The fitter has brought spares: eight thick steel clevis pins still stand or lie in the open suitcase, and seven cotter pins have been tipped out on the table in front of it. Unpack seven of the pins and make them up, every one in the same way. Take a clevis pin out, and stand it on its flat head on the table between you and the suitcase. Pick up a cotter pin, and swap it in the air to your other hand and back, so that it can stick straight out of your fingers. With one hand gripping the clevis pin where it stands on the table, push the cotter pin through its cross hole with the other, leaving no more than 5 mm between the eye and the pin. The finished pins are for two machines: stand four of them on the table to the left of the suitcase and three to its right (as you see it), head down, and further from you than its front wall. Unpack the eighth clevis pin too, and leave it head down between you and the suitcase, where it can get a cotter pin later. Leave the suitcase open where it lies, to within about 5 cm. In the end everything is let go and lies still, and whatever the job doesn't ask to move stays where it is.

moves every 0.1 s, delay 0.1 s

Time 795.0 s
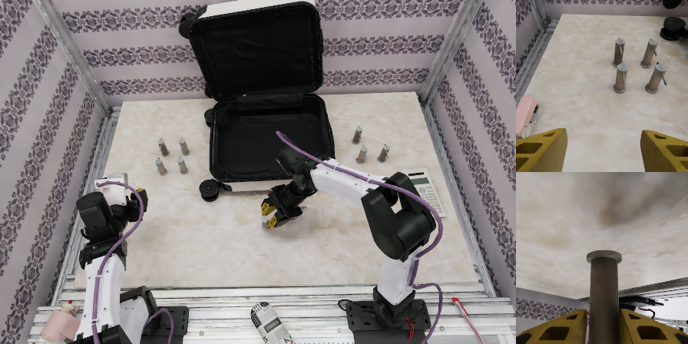C557 R495726354441577477550513414019 L403706371497544590600498504046

R508534478482500500490
R509534477482500499490
R509532477483500499490
R509529477483500500490
R508527477483500500490
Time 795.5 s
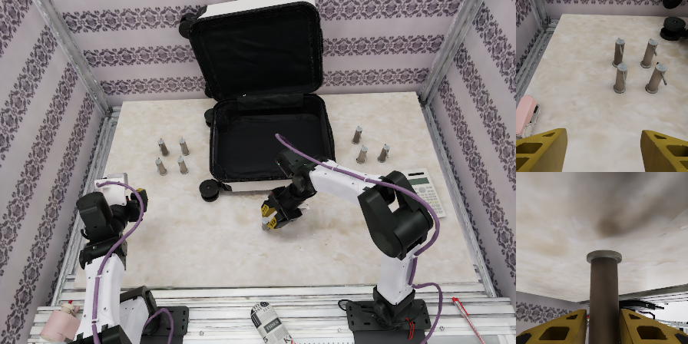C557 R495729355441577477550513414019 L403706371497544590600498504046

R509526477483500500490
R509526477483500499490
R509526477482500499490
R507523478484500500490
R504513483487500501490
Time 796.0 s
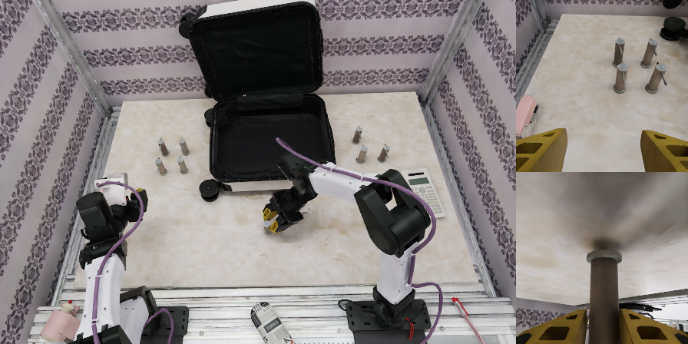C557 R496733353442577473550507413019 L403706371497544590600498504046

R502506488492499501490
R502506490494499499490
R503505492496499498490
R504505494497499497490
R504505494498500497490
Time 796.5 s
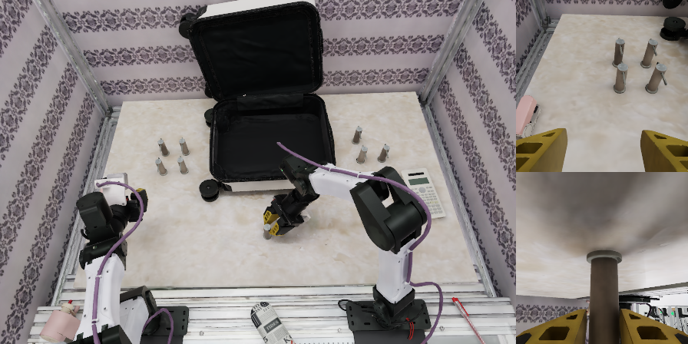C557 R496734351438572468549503413019 L403706371497544590600498504046

R504505495498500497490
R505505495498500496490
R504505496499500496490
R504505496499500496490
R502501498499500497540
R501497500499500497540
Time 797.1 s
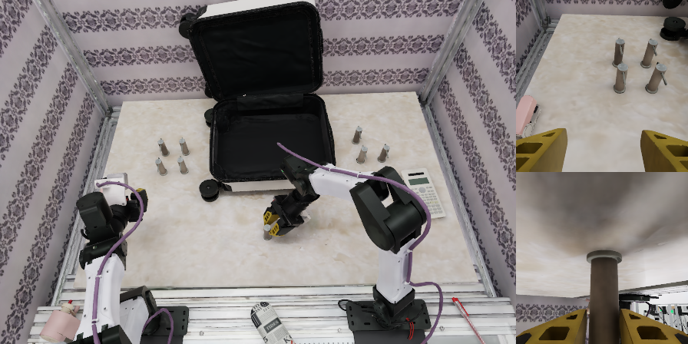C557 R496734350438572467549502413024 L403706371497544590600498504046

R500497501500500497532
R497494507503500500500
R496485512505500501500
R496477514506500502500
R500464517507500503500
